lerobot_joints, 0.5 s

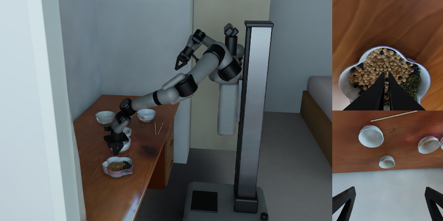R joints 51 82 116 -136 28 -66 -91, 272 -240 370, 55 7 -83, -1 100 8, 89. L joints -52 47 -59 -73 20 39 -47, 507 316 74, 13 -14 -98, -80 -60 -2, 5. Camera 70 1790 845, 12 -93 -34, -99 -13 0
{"right_j1.pos": 51.5, "right_j2.pos": 82.3, "right_j3.pos": 115.8, "right_j4.pos": -135.8, "right_j5.pos": 27.7, "right_j6.pos": -65.9, "right_j7.pos": -91.3, "right_grip.pos": 99, "left_j1.pos": -51.8, "left_j2.pos": 47.5, "left_j3.pos": -58.9, "left_j4.pos": -72.7, "left_j5.pos": 19.9, "left_j6.pos": 39.1, "left_j7.pos": -46.9, "left_grip.pos": 5}

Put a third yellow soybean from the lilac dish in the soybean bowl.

{"right_j1.pos": 51.5, "right_j2.pos": 82.3, "right_j3.pos": 115.8, "right_j4.pos": -135.8, "right_j5.pos": 27.7, "right_j6.pos": -65.9, "right_j7.pos": -91.3, "right_grip.pos": 99, "left_j1.pos": -53.4, "left_j2.pos": 47.9, "left_j3.pos": -59.2, "left_j4.pos": -73.3, "left_j5.pos": 20.4, "left_j6.pos": 39.9, "left_j7.pos": -48.4, "left_grip.pos": 2}
